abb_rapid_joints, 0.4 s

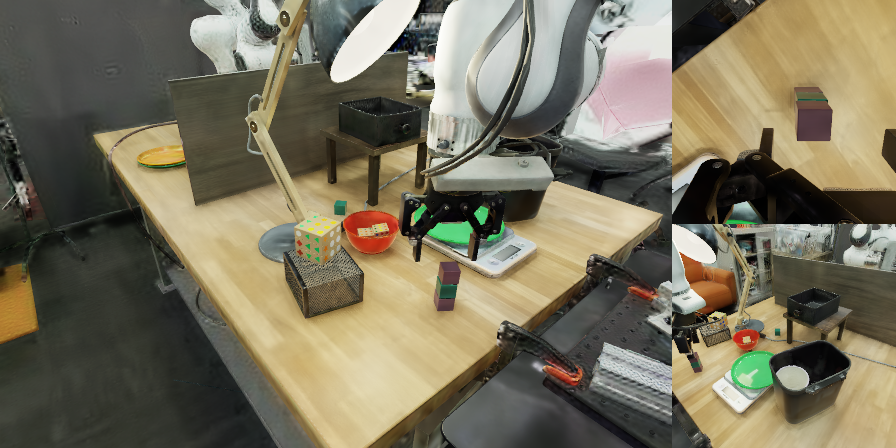R joints 12 4 10 -163 10 166 47, 328 134 91, -3 4 -100, 59 81 2, 79. Camera 29 567 434, 69 -53 -49, -61 -79 -2
MoveAbsJ [12.2,3.9,10.4,-163.3,10.2,166.4,47.2], vmax, fine, tool0;
g_MoveTo 79.5;

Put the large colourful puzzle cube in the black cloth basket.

MoveAbsJ [17.3,1.5,14.0,-167.3,-0.3,173.1,66.7], vmax, fine, tool0;
g_MoveTo 80.2;
